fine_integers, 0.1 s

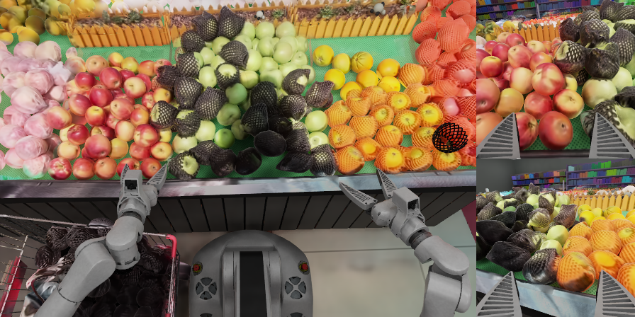R 531 -325 66, 86 35 -37, 36 -93 -5, 119. L 580 339 57, 87 7 -48, 3 -100 -9, 109. Camera 74 31 1016, 49 2 -87, 0 -100 -2
53068,-32455,6582,-23891,-4002,-15953,11932,57959,33876,5741,-26259,264,-15420,10904

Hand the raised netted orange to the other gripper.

56546,-33179,8635,-24354,-3466,-15414,11909,62738,35293,7501,-26629,-494,-15231,10296
